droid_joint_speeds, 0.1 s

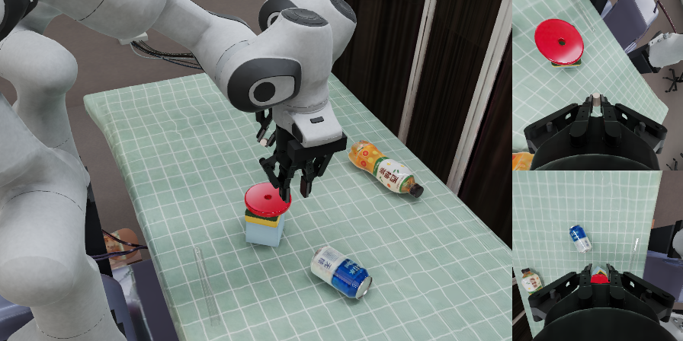R joints -10 -17 20 -148 8 132 47, 412 -180 225, 0 0 -100, -100 -4 0, 30. L joints 33 33 -59 -113 24 102 49, 457 73 160, -41 13 -90, -64 66 39, 14. Camera 77 -880 901, 27 73 -63, 94 -35 0

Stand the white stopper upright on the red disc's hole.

[0.00, 0.00, 0.00, 0.00, 0.00, 0.00, 0.00, 0.65, -0.21, 0.78, -0.03, 0.80, -0.30, -0.48, 0.73, 0.95]
